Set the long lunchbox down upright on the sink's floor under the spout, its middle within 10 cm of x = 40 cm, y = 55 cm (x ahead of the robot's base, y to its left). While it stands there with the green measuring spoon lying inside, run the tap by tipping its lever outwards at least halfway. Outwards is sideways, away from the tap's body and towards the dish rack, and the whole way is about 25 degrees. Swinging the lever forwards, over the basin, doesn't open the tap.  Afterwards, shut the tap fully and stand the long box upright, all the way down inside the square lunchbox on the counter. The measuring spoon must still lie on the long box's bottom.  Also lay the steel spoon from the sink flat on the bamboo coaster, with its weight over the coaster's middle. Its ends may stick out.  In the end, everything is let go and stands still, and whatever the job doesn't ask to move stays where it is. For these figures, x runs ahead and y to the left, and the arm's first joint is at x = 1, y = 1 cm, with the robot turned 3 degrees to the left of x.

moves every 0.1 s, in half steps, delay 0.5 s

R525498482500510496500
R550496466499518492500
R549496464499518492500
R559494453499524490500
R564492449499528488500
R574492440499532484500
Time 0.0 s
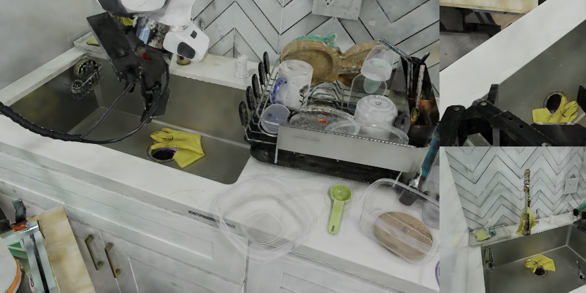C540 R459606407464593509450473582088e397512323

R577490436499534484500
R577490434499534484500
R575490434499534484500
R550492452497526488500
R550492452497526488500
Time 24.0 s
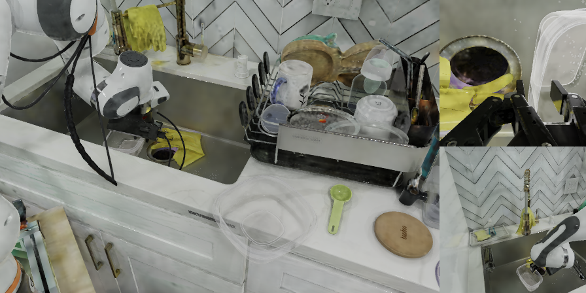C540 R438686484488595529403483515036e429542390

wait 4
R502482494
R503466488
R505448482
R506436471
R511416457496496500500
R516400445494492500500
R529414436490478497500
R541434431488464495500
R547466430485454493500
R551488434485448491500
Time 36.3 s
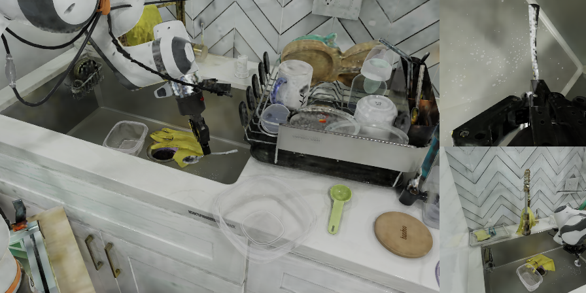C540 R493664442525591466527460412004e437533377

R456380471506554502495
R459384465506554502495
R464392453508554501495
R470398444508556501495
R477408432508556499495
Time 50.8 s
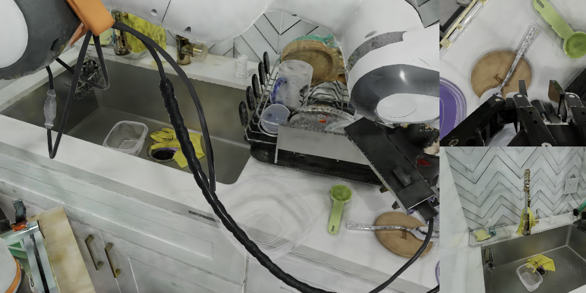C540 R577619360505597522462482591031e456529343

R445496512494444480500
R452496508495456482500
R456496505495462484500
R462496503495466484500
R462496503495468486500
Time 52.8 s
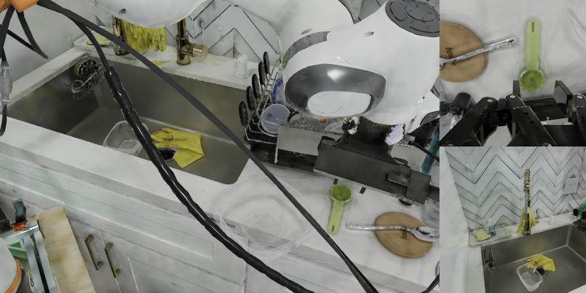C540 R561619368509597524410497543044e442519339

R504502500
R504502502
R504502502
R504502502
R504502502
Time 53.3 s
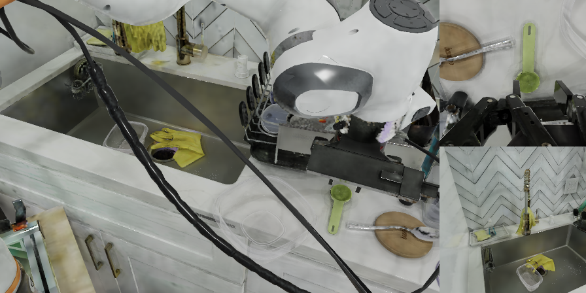C540 R558619367510597524409500541044e439518338

R504502500
R504502500
R504502500
R506528502500498500495
R506554502500496500495
R506554502
R504562506
R505556510502496500500
R505552512
R503536512506498500500
R503530512506500500500
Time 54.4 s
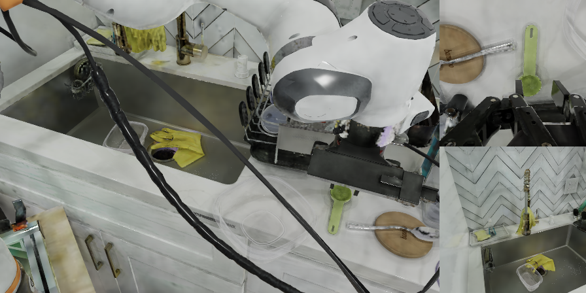C540 R559622367510597523408500540038e440519339

R503526512506500500500
R503524512506500500500
R503522514506500500500
R503522512506500500500
R503522512506500500500
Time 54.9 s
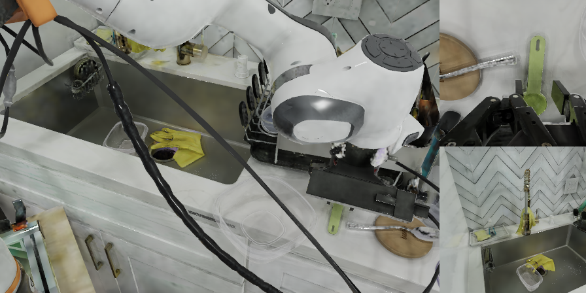C540 R559632367509597521407501538038e444521341

R503522512506500500500
R503518512506502500500
R501512510506502500500
R501508510506502500500
R501504508506502500500
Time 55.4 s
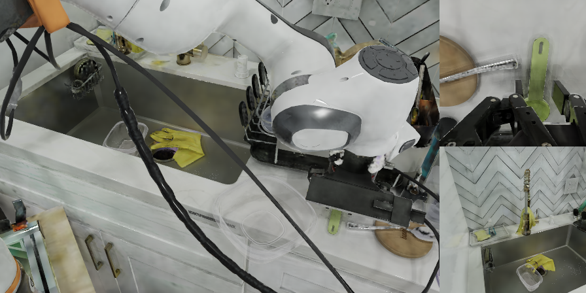C540 R560636368510597521407501537038e446522341

R501502508506500502500
R499502508506500502461
R499502508506500502461
R498502506506500502463
R500502504504500500473
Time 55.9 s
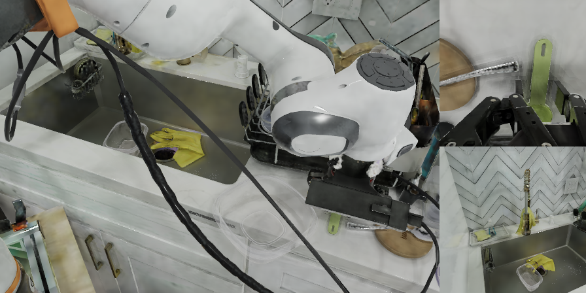C540 R560638368510597521407501537038e448523342

R500500502502500500482
R498502502500500500482
R498502502500500500482
hold
hold
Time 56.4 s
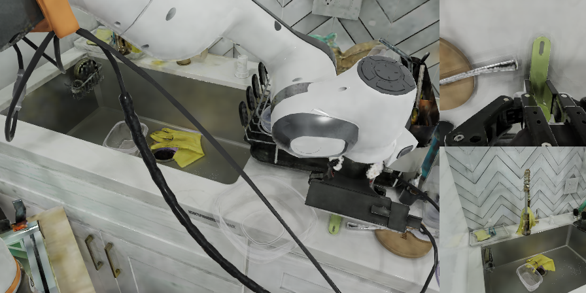C540 R560638369510597523407500538018e448523342

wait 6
R500466500
R500432500
R480390500
R458356499
R428374498496502504490
R403406495494502504490
R387444493492504505490
R401472492492504505490
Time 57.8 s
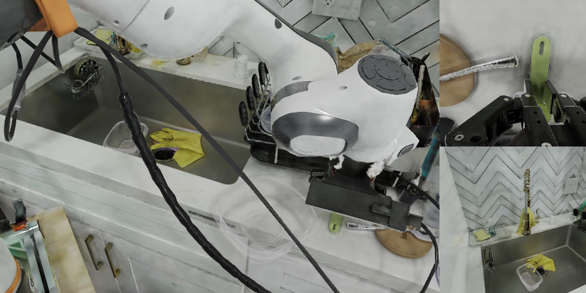C540 R560636370510596525407500537018e446522341

R399482492492504505490
R397482492492504503490
R391480492492504503490
R409478493494504500490
R410476499494504498490
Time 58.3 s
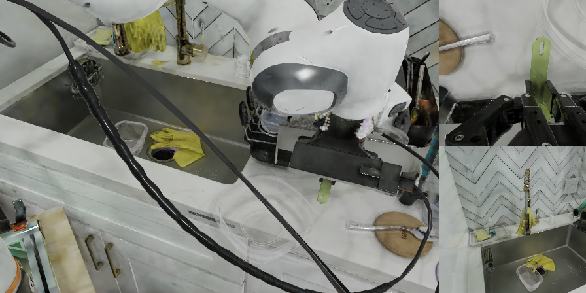C540 R550619372509596526407499537018e433516337

R406478503494504498490
R398480508494504496490
R416482506494504496490
R417482512494504496490
R415482517494504496490
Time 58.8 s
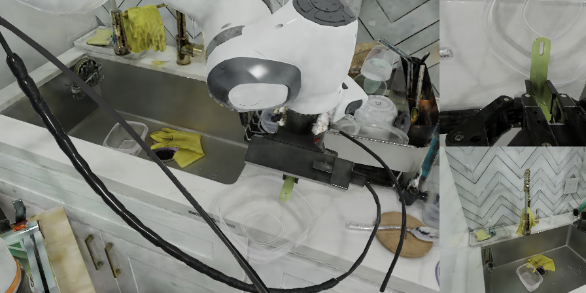C540 R534619372506597524407496537018e421512333

R410484525494504496490
R425484520494504496490
R428484524494504496490
R428486530494504496490
R423488538494504496490
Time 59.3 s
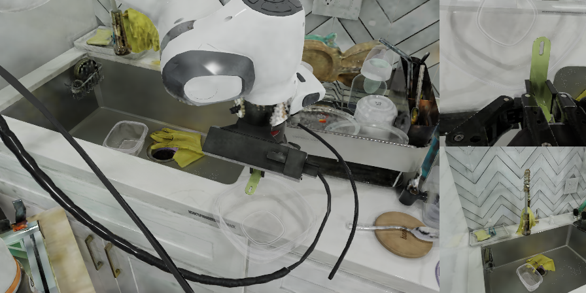C540 R519619376504597523407495537018e410511330

R436488531494504496490
R436488535494504494490
R439488541496506494490
R434490549496506496490
R445488540496506496490
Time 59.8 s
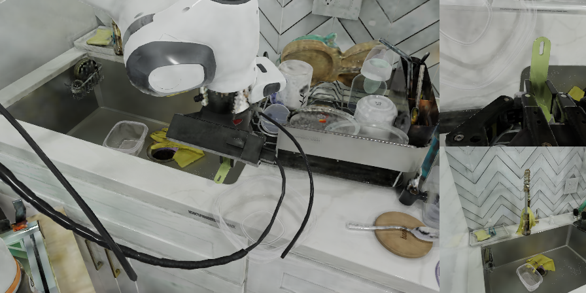C540 R505619383503598522407494537018e400511327

R445488546498504496490
R446488550498506496490
R440490561498506496490
R450490552500506498490
R448490556
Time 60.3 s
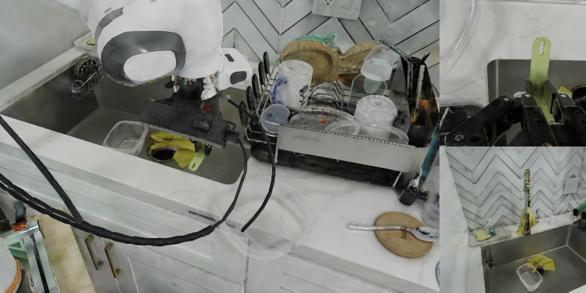C540 R493620393502598519407495537018e395512326

R446490558500506498490
R439490565
R450490556
R448492558
R449494562500506500490
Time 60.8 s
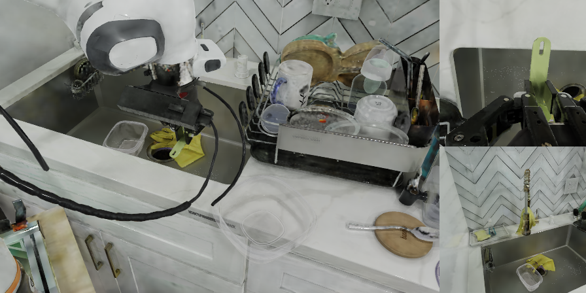C540 R482621403502599517407496537018e392512326

R443498571
R455498562
R453500566
R453500572502504502490
R448502582
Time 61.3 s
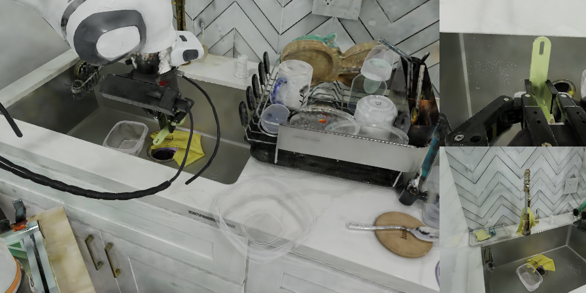C540 R472622413502599516407496537018e392512326

R457498571
R456502576500502502490
R454506578
R448510586
R458506573
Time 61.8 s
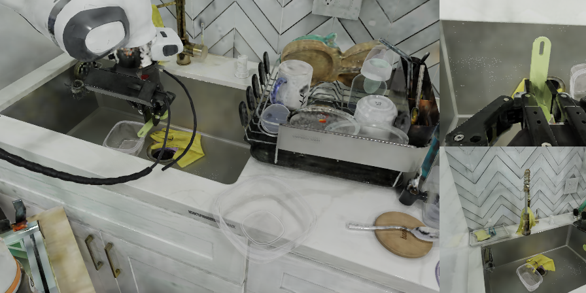C540 R462624423502599516407497537018e392512328

R458510573500500500490
R460514573
R456520580500498498490
R465516569
R463520571502498496490
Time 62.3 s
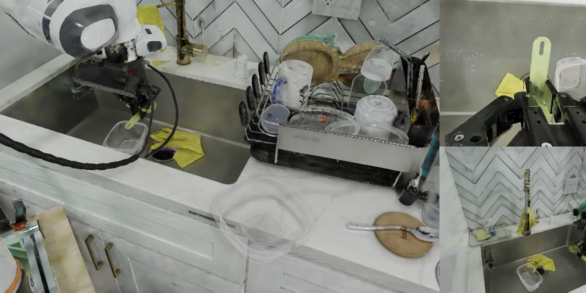C540 R452628435501599516407496536018e396512333

R464524575502496496490
R456530580502496496490
R463524569
R465528571502498498490
R466532575502496496490
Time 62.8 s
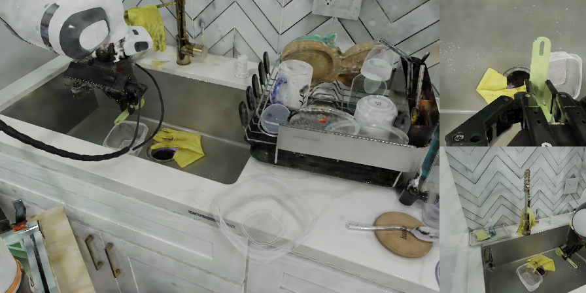C540 R443633446501599516406495534018e401512340

R462540579504496496490
R467532569
R469542567502496498490
R473550568502496496490
R473560572504496496490
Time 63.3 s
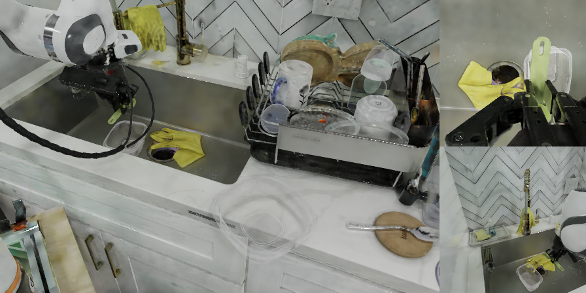C540 R435640455502598517405496530018e409513348

R481552562
R486560557502498498490
R494560555502498496490
R498558552504498494490
R498554548504498494490
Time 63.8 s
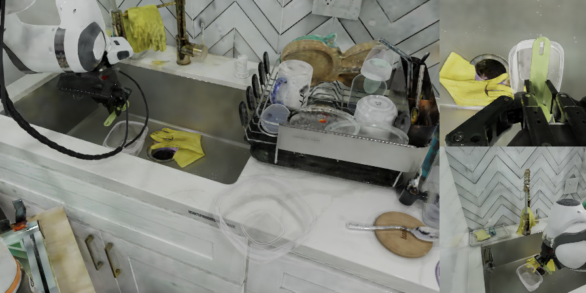C540 R427648465503598519403498526018e418517358

R503538538502500494490
R507530534502500494490
R508522531502500494490
R510518531504500494490
R510518527504500494490
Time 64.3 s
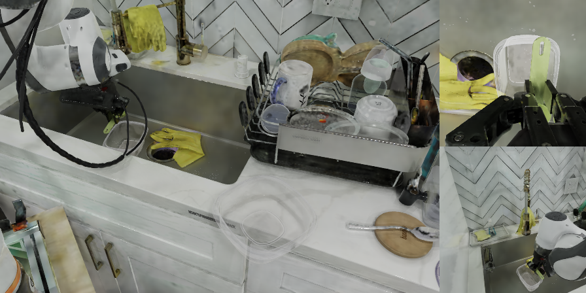C540 R423660471502598520403497522018e426523369

R510516525504500494490
R510516525502500494490
R512516525501502492490
R512514525501502492490
R512510523502502494490
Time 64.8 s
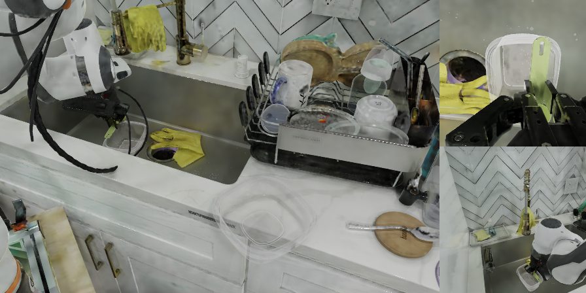C540 R421667474501598521402497520018e428528375

R512504519502502494490
R514500519504502494490
R515496517504502494490
R513496517502502494490
R513496515501502492490
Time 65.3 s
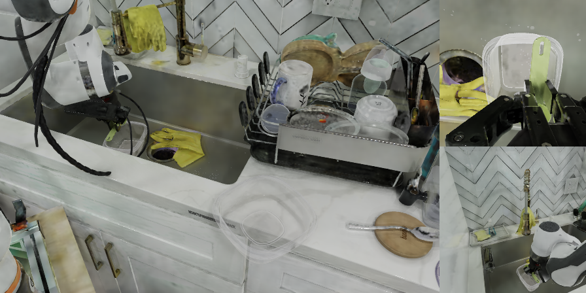C540 R421670476501598521402497519018e429530378

R511498513502502494490
R507500508
R504500502
hold
hold
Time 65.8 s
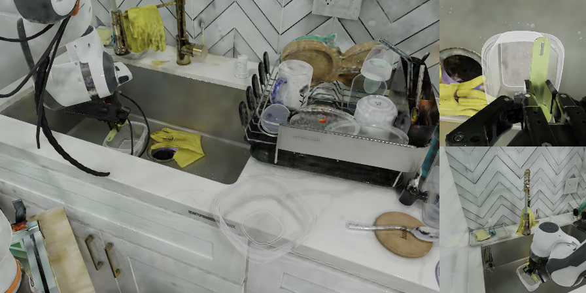C540 R421671477502598522402498520018e429531379

hold
hold
hold
hold
hold
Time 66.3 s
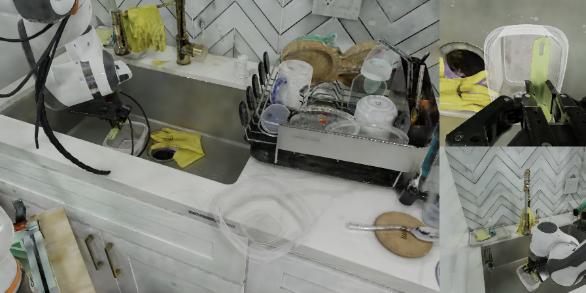C540 R422670478504597523402499520018e428531379

hold
R505522510494498500490
R510548519490496501490
R510572529488496503490
R509584533490494505490
R506572530492494505490
R506564526496494502490
R504554522498494500490
R501540518500494500490
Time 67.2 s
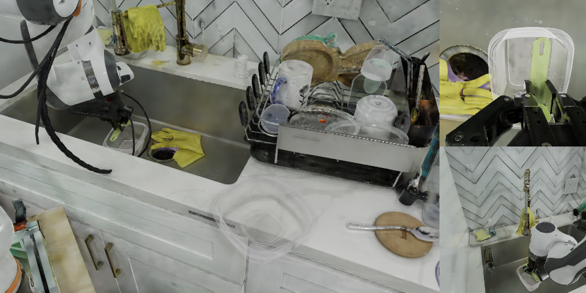C540 R424673478505598519402501521018e429533381

R499536514
R499532514
R501530512
R501526512
R499524512
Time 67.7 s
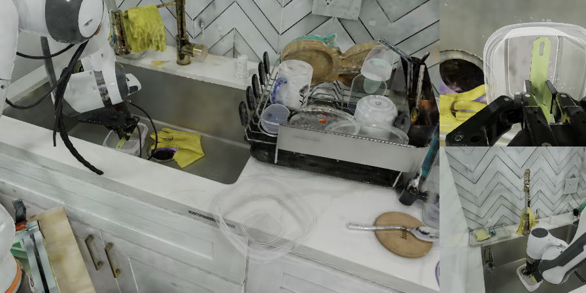C540 R425685482503599515402500520018e432542389

R497522514
R497522514
R497522512
R497518512
R497512510
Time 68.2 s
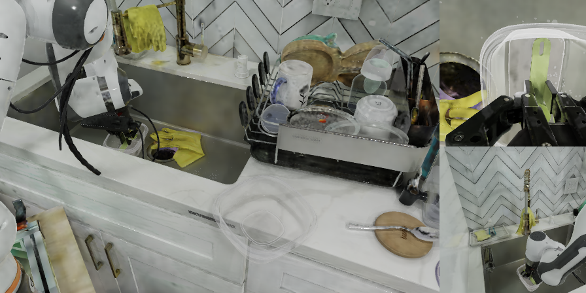C540 R425690482504599513402501519018e433546392

R497508510
R497504508
R497504508504498502514
R497504508504498502509
R496504506502498502509
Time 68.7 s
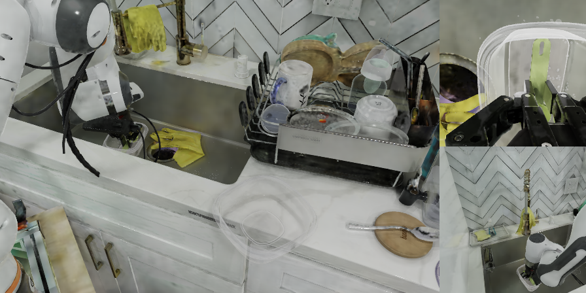C540 R425693483504599513402501519018e433548393

R498504504
hold
hold
hold
hold
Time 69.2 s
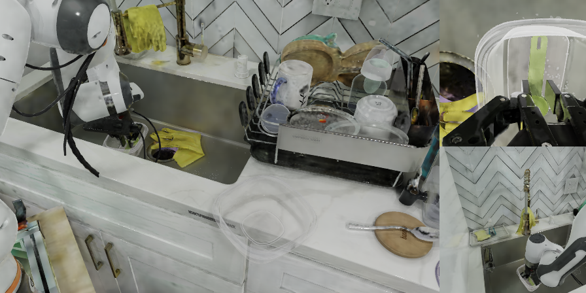C540 R425693484503599514402500519025e433548394

hold
hold
hold
hold
hold
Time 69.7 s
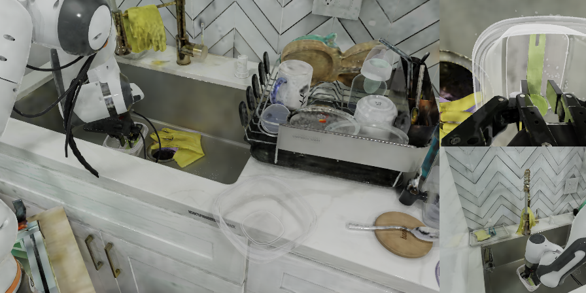C540 R425694484503599515402500518026e433549394

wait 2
R500478494
R499456490
R497434486
R496416480
R493396460
R489384441
R504368425500500498500
R524356416504502496500
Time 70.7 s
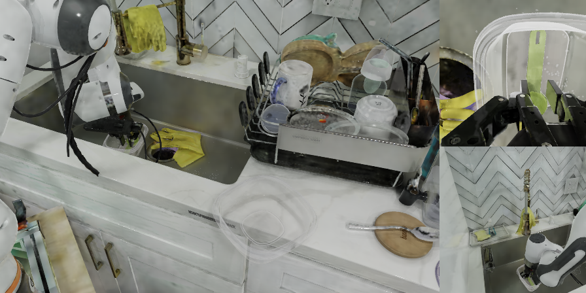C540 R425692485502599516402500518026e433548393

R554356414508502493500
R576360414512502493500
R586366421515502493500
R591372429517502493500
R588374443519502490500
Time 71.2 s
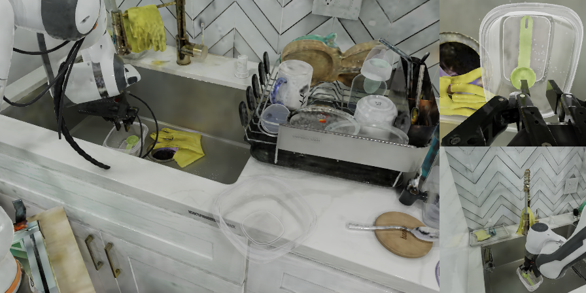C540 R424675485501598519402498518026e432538385

R585376457521502490500
R582376476521502488500
R579376490521502488500
R579378506519502488500
R576380518519502490500
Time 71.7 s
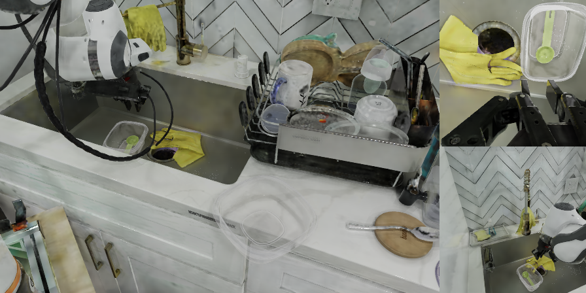C540 R440651477503596529402497519026e428523366

R575382534519502492500
R574382544519502492500
R572384553520502494500
R571386557520502496500
R571394565520502496500
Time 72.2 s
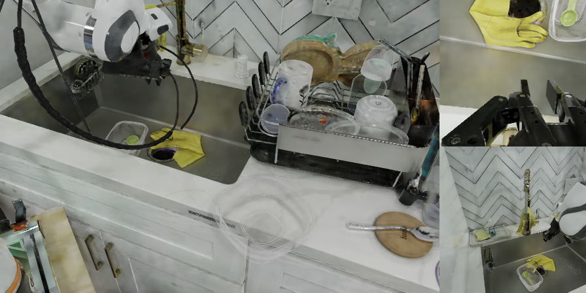C540 R457628478508590543402499520026e421516355

R574402575520502498500
R562438579518500499500
R550470576514500499500
R538494571512498499500
R527504564510500499500
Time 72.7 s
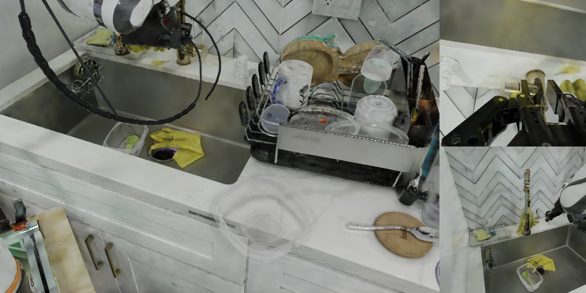C540 R472606488514582556403501522026e421516353

R516504549508500501500
R511504541506502502500
R509504535506502500500
R506504532
R504506530
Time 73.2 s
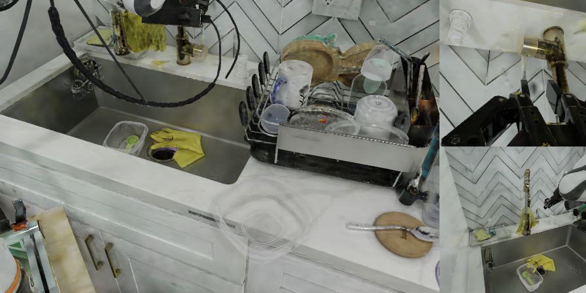C540 R482595500516575564403501523026e428518357

R504508528504504500500
R506506526504504500500
R506508526506504500500
R506504522
R503502516
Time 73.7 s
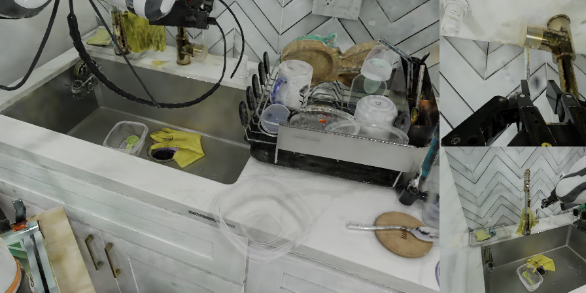C540 R485596506515573567402500522026e433522361

R501500512
R501498508
R500496506
R500498506
R500498506
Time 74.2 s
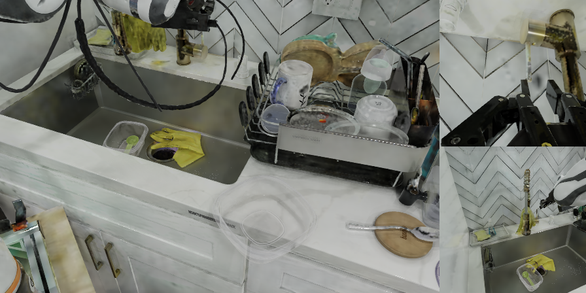C540 R485598509516571568403500523026e435523363

R500500504
hold
hold
hold
hold
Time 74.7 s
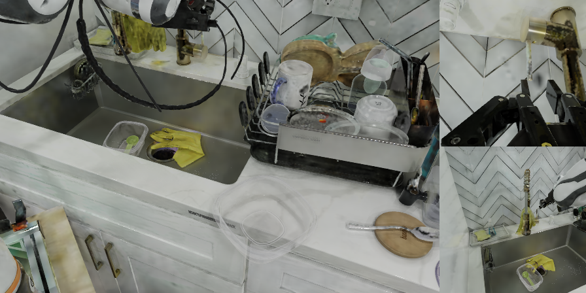C540 R486598510517571569403500523026e435524364

hold
R506522520
R511542539
R511544541
R512552551
R516552555
R516538547
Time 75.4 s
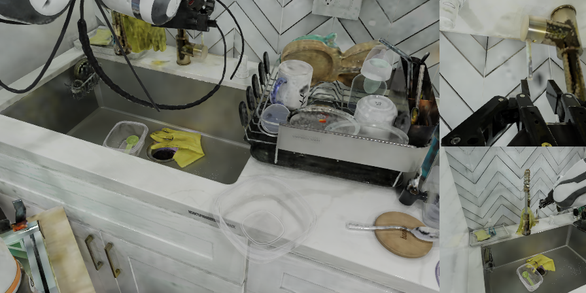C540 R486598511517571569403500524026e436525365

R513532543
R513528541
R510516529
R508508519
R505500512
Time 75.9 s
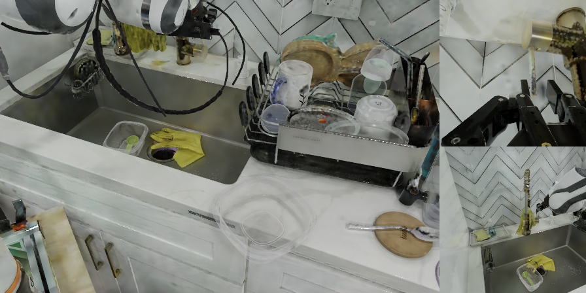C540 R487607517517571568403501524026e439530371

R514496501
R522496494
R519498492
R523500490
R521502490
